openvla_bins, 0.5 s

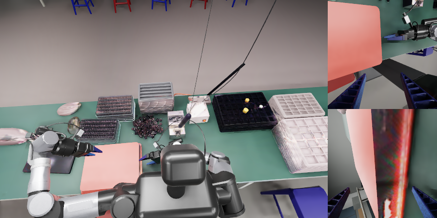R -142 377 1240, -89 33 30, 43 48 76, 103. L -374 248 979, 57 31 77, 81 -38 -45, 61. Camera 1315, -2 -56 -83

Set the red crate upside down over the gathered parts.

142 87 70 128 128 128 255 128 128 128 128 128 128 151
